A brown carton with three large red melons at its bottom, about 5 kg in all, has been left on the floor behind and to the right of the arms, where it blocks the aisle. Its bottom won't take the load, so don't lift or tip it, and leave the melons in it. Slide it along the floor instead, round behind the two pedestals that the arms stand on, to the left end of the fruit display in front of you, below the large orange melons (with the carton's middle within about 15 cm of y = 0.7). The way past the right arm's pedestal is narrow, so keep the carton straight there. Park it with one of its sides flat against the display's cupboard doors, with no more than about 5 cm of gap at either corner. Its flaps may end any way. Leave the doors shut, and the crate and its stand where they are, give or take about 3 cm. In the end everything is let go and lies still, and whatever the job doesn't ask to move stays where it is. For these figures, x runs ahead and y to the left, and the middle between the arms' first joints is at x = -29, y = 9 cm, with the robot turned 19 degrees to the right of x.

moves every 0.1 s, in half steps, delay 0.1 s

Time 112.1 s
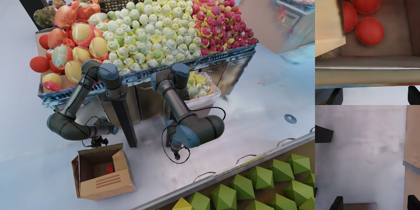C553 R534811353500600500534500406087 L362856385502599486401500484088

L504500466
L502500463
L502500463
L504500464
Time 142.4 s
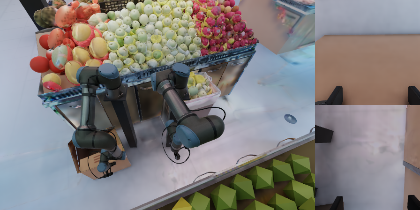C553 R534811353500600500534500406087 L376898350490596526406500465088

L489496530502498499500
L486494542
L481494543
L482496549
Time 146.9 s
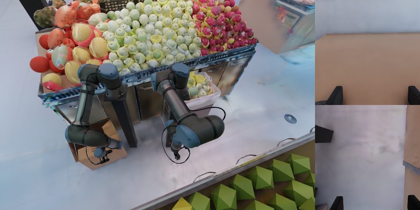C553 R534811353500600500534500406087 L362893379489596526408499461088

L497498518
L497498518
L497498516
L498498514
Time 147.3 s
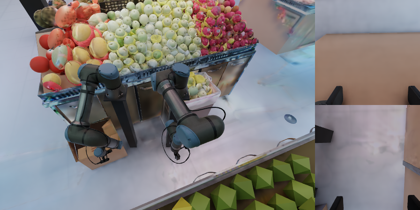C553 R534811353500600500534500406087 L362893380489596526408499461088

L499498512
L499498512
L499500512
L500500500500500500500
hold
L501500498
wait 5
L499498504
L498498508
L497500512
L494500515
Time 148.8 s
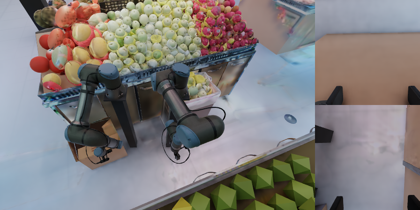C553 R534811353500600500534500406087 L362892380489596526408500461088

L495500517
L494498519
L498498520
L496500522
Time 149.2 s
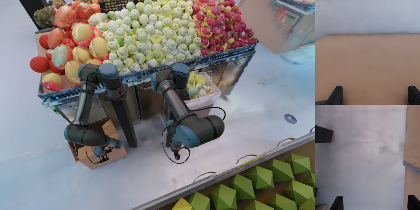C553 R534811353500600500534500406087 L361892381489596525408499461088

L498500520
L498500520
L498498520
L498498522
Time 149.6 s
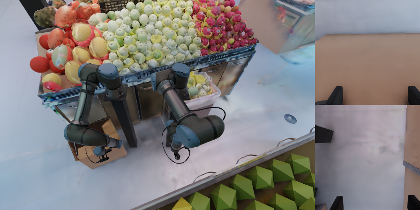C553 R534811353500600500534500406087 L361892382489596525408499461088

L498498522
L499498518
L499498516
L499498518
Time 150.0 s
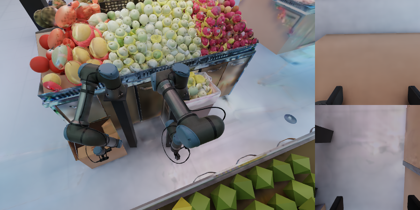C553 R534811353500600500534500406087 L360892383489596525408499461088

L497498518
L497500518
L497500516
L499500518
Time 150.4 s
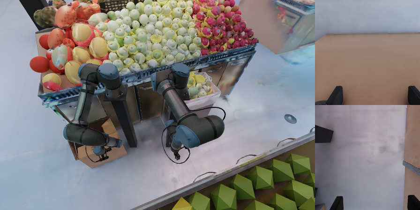C553 R534811353500600500534500406087 L360892383489596525408499461088

L496500522
L497500516
L498500514
L500500515
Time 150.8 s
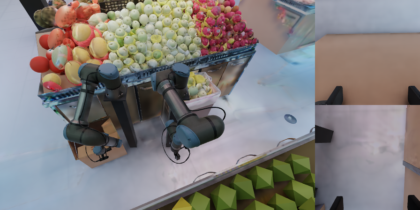C553 R534811353500600500534500406087 L360891384489596525408499461088

L500500515
L500500515
L500500500500500500500
hold
L501500498
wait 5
L505470489
L509440477
L517404455
L521392442
L528382433
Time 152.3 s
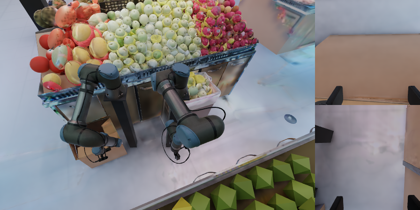C553 R534811353500600500534500406087 L362880379489596525408499461088

L527382435
L527382435
L525382434
L525382434
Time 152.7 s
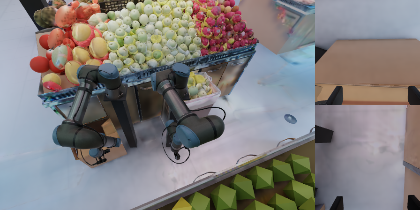C553 R534811353500600500534500406087 L367859368489596525408499461088

L527384435
L518426459
L507466481
hold
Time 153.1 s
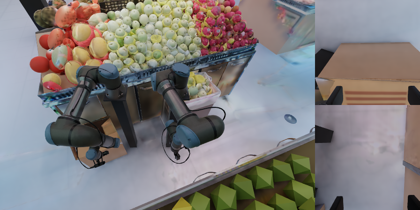C553 R534811353500600500534500406087 L371842358489596525408499461088

hold
hold
hold
hold
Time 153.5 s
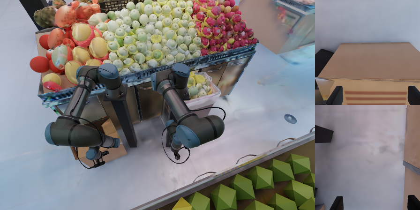C553 R534811353500600500534500406087 L371842358489596525408499461088

hold
hold
hold
hold
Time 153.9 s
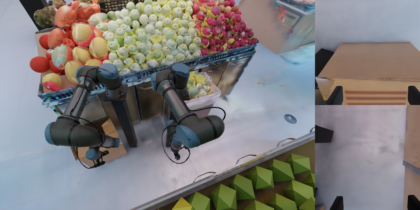C553 R534811353500600500534500406087 L371842358489596525408499461088

hold
hold
hold
hold
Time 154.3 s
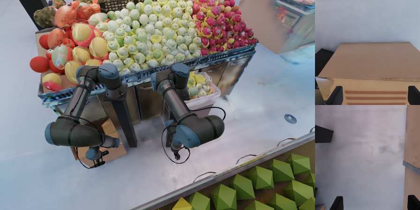C553 R534811353500600500534500406087 L371842358489596525408499461088

done
